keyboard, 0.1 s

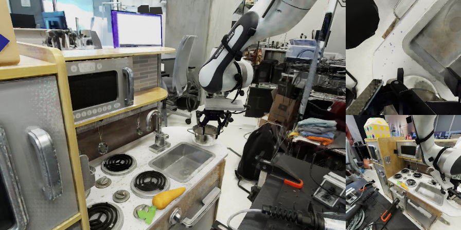R 174 385 788, -1 100 7, -100 0 -6, 57. Camera 552, 2 37 93, 100 -4 0

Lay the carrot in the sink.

> a7 s11 q4 x1
